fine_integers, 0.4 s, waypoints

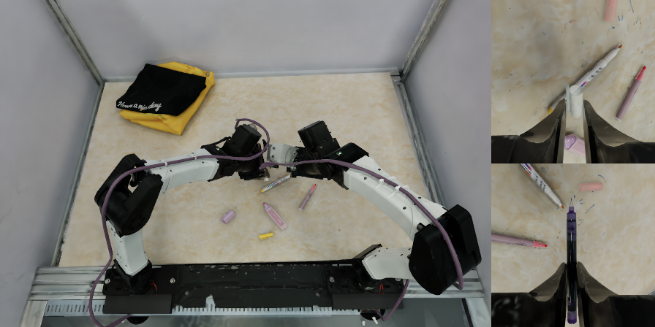R 285 -168 135, 45 28 -85, 89 -17 42, 9. L 303 -44 60, 41 -46 -79, -7 -87 48, 14. Camera -162 -26 962, 49 4 -87, 0 -100 -4
28502,-16829,13463,21776,19614,8306,858,30326,-4421,5969,25724,543,5767,1406

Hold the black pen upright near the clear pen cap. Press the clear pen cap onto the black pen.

26671,-13504,16289,17767,20975,5611,0,29091,-3751,8295,22499,-3769,8219,0
